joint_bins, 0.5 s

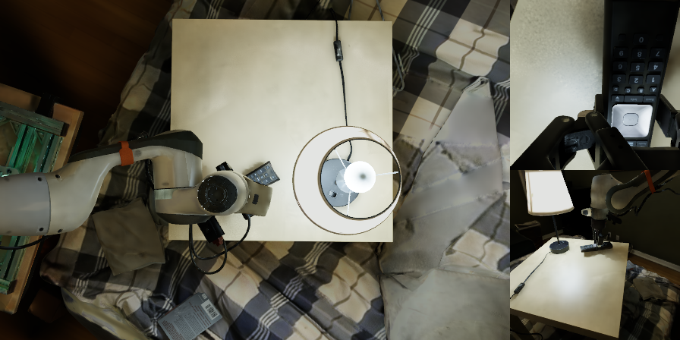R joints 19 19 3 -104 0 128 -28, 613 248 461, 7 7 -99, -75 66 -1, 49. Camera 651 227 1895, -1 5 -100, 95 33 0

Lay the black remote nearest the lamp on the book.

128 128 128 129 127 126 129 27
